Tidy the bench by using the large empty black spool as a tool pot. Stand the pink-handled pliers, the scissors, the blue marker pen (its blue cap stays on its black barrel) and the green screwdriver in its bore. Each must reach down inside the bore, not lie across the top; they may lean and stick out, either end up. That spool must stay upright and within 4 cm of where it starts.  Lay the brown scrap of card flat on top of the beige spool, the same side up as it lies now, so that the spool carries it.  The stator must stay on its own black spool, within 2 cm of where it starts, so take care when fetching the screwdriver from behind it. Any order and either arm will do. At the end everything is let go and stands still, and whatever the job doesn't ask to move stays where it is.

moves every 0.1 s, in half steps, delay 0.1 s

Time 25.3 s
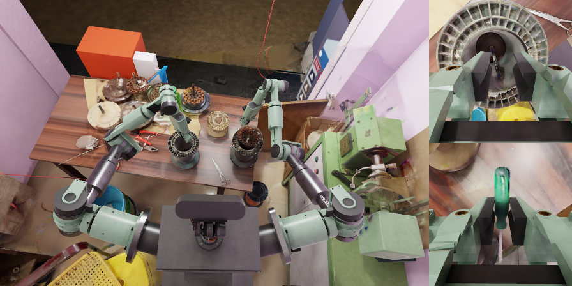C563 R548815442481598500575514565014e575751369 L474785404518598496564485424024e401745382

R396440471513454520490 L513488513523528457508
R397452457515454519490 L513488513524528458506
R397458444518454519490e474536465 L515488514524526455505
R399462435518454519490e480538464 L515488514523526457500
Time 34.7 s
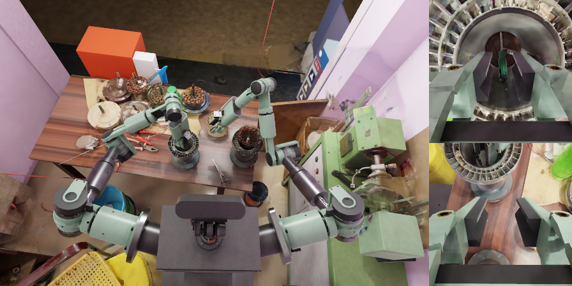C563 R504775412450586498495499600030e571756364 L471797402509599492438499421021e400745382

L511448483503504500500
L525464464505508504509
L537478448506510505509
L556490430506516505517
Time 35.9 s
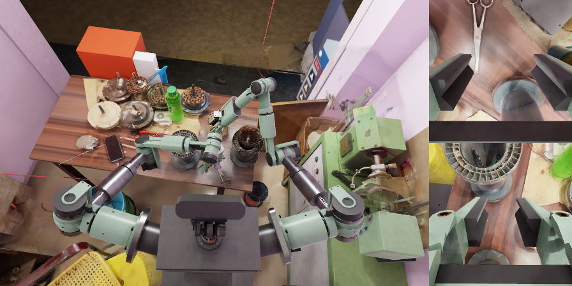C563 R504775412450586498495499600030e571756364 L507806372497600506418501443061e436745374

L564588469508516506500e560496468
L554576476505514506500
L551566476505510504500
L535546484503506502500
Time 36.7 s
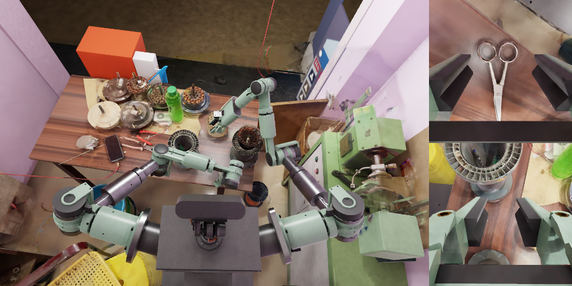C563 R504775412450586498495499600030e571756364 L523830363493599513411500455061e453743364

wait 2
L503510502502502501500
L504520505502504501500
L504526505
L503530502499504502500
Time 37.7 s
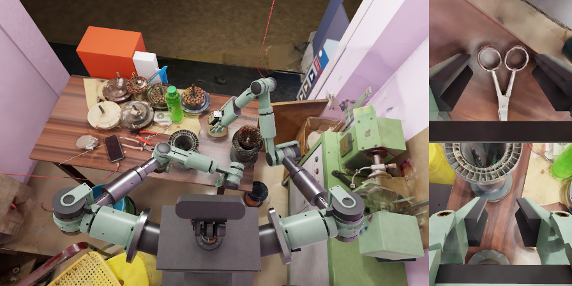C563 R504775412450586498495499600030e571756364 L524837365493599514409499458061e455740364

L500502500500500500493
L500496500500500500493
L500496500500500500460
L500500500500500500460
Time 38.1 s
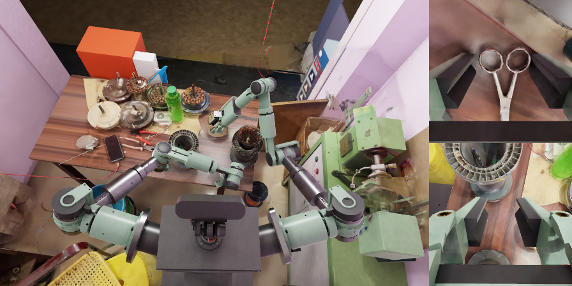C563 R504775412450586498495499600030e571756364 L525837365493599514409500458053e456739364

L497500500500500500460
L500500500500500500460
L500500500500500500460
hold
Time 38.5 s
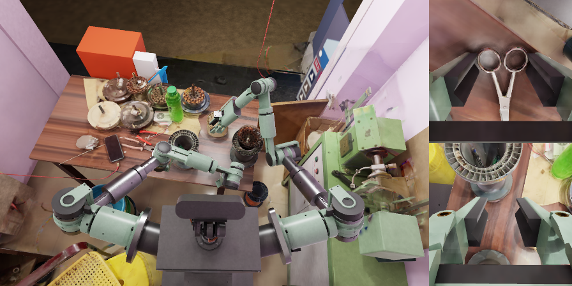C563 R504775412450586498495499600030e571756364 L525837365493599514409500458050e455738365

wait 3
L500486500
L499472502
L498446506496498492490
L494422511494496485490
L491400518492494481490
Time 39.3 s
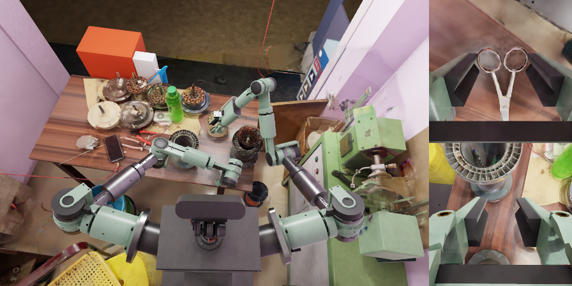C563 R504775412450586498495499600030e571756364 L524829365497599511410502457050e451735369

L490386520489494479490
L489382522489494479490e425452556
L489384522488494476490e425454549
L486384522487494475490
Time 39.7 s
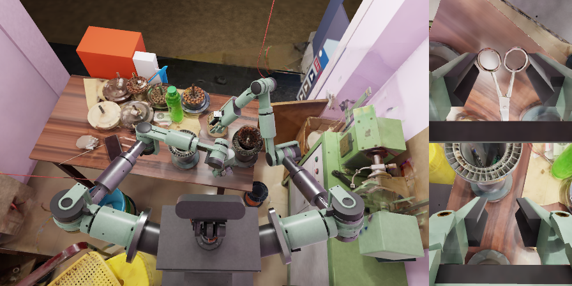C563 R504775412450586498495499600030e571756364 L522805369512599503413512453050e436727381

L483382522487492475490
L479384521483490472490
L472386524481490473490
L458394528475488471490e396522511
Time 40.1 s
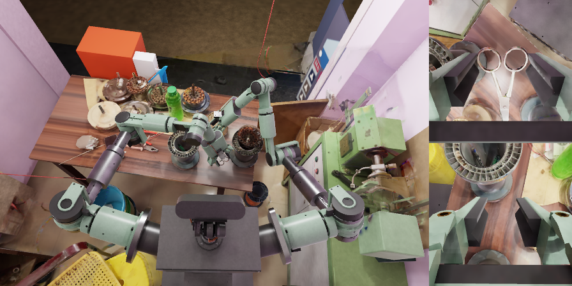C563 R504775412450586498495499600030e571756364 L518779373532594493420523445050e417722388

L446400532468484466490e382544503
L432422536462482464490
L426436541460482464490
L425452549458482466490
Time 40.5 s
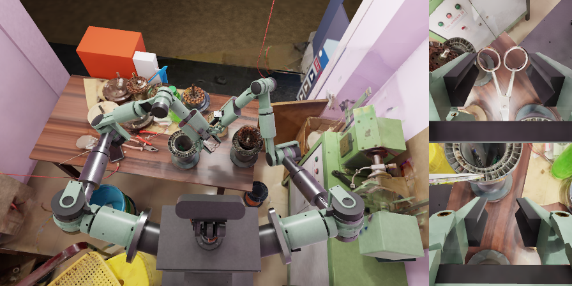C563 R504775412450586498495499600030e571756364 L506759380557579476433527430050e393729388

L426464551458482466490
L424472553455480466490
L425476556455482466490e439572448
L434480550460484470490e461562455
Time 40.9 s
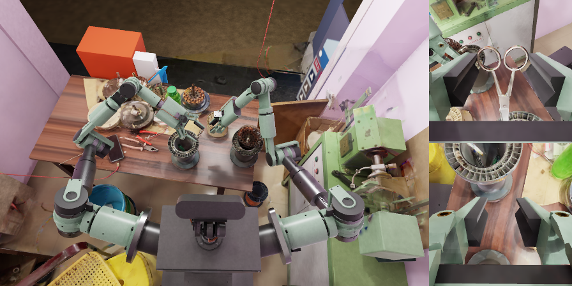C563 R504775412450586498495499600030e571756364 L490750392579550464450517415050e372743379

L443484542467486475490
L461490528478492483490
L475496519486494489490
L488496509492498494490
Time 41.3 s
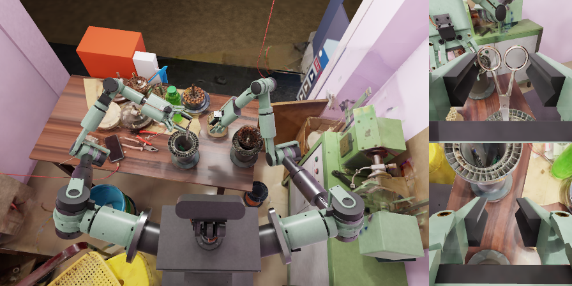C563 R504775412450586498495499600030e571756364 L480748400588529463460505409050e366752372

hold
hold
hold
hold
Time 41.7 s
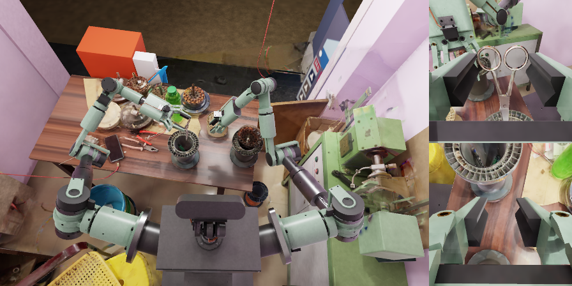C563 R504775412450586498495499600030e571756364 L479747401589526463460504408050e365753371

L497516500500500497490
L497530500
L493556502496500492490
L489574504494500488490
L488582503491500488490
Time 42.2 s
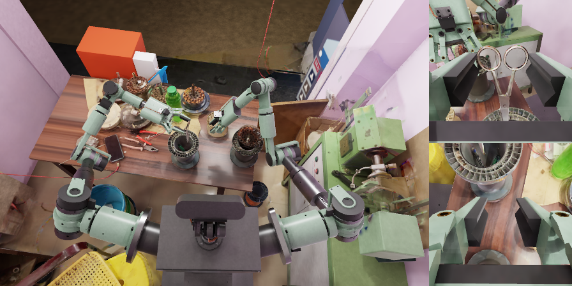C563 R504775412450586498495499600030e571756364 L478756401590521462460506408050e366758368

L489582502494500488490
L490582503494498488490e531546473
L490582503493500487490e536540480
L492570501493500490490
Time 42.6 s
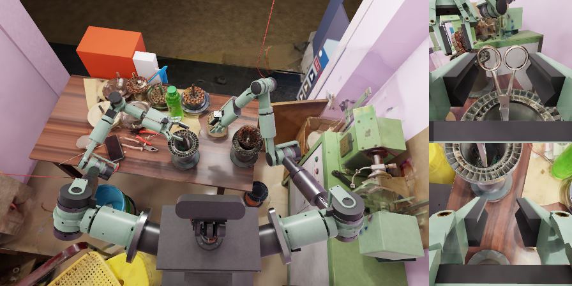C563 R504775412450586498495499600030e571756364 L475773402592511462461506408050e371767363

L493554502495500494490
L496538502
L497528500
L497522500
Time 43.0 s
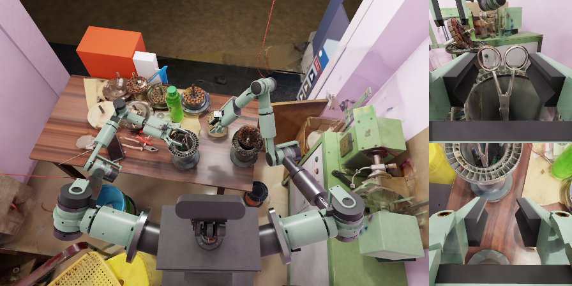C563 R504775412450586498495499600030e571756364 L473786402592506462461504408050e375769362

L497522500
L499512502498500499514
L500502500500500500510
L500500500500500500509
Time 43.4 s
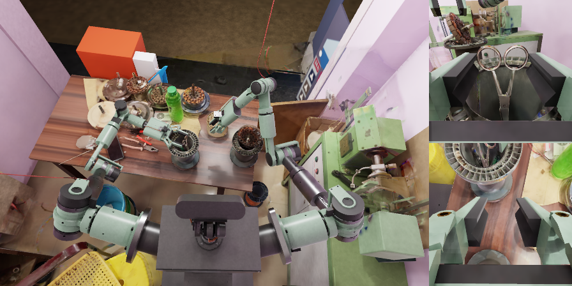C563 R504775412450586498495499600030e571756364 L473789402592506461461504408053e376770362

hold
hold
hold
hold
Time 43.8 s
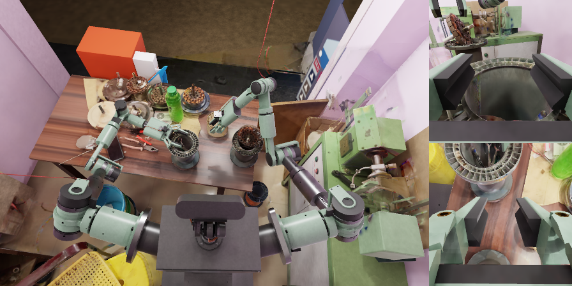C563 R504775412450586498495499600030e571756364 L473789402592506462461504408058e376770362

hold
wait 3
L492490504
L484480508
L467466513
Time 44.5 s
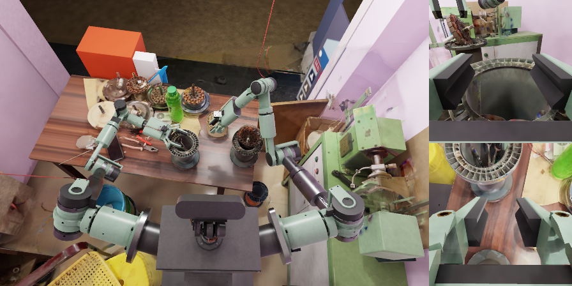C563 R504775412450586498495499600030e571756364 L472788403592506461461504408058e375769363

L455454519
L451474518504498508500
L451496515505498514500
L439524517507498520500
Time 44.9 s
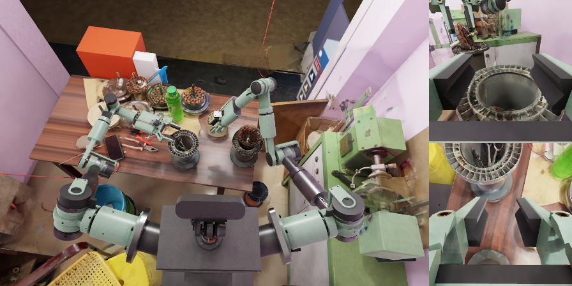C563 R504775412450586498495499600030e571756364 L463780406592509462462505408058e369765364

L429544517508496529500
L414556520510494536500
L403564524514496541500
L401564525513496543500e459476494
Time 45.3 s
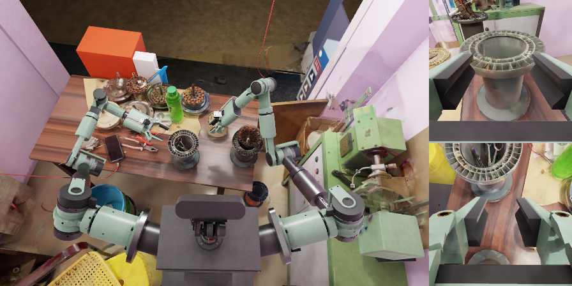C563 R504775412450586498495499600030e571756364 L446790410588533466463503407058e359759364

L402562523512494540500e463482489
L400564522514494541506
L399566524513494543506
L401564525512496540505
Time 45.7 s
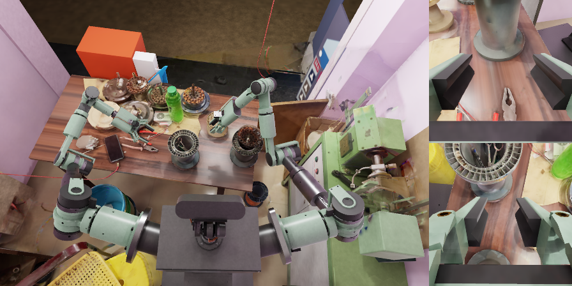C563 R504775412450586498495499600030e571756364 L425804415574562474466501406060e351754362

L399564524512496540500
L399564524513494543500
L400564522513494543500
L413556519510496536500e490504487
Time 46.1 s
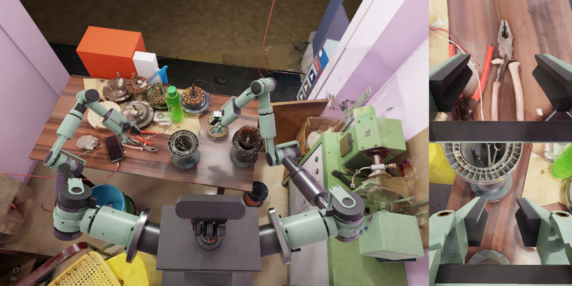C563 R504775412450586498495499600030e571756364 L404818421552584484470500405062e344751360

L425550516510498530500e496510489
L450536510507498520500
L468522506503498512500
L485510503501498506500
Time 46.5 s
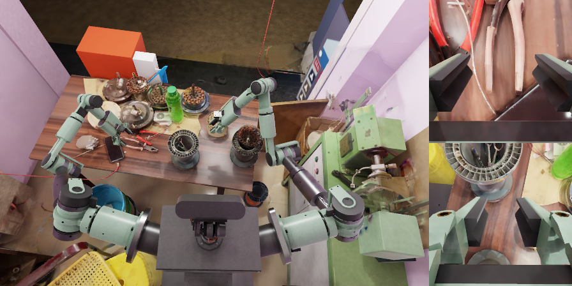C563 R504775412450586498495499600030e571756364 L390828424535593490471500404062e343751358

L497502500
hold
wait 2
L508508496
L518516489
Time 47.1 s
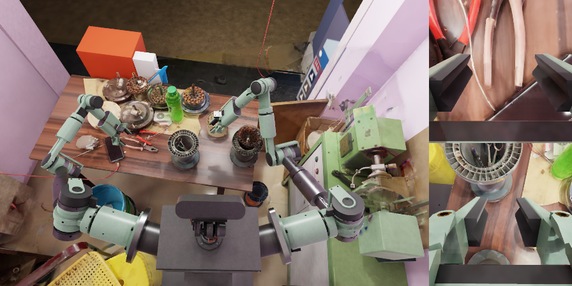C563 R504775412450586498495499600030e571756364 L389829424533594490472500404062e343751357

L516522489
L508528493
L502526497
L501524498
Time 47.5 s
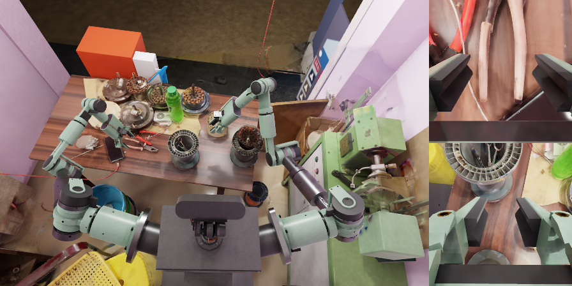C563 R504775412450586498495499600030e571756364 L391833422533594491472500404062e343754356

L500518500
L501512498
L500504500500502500496
L502498501
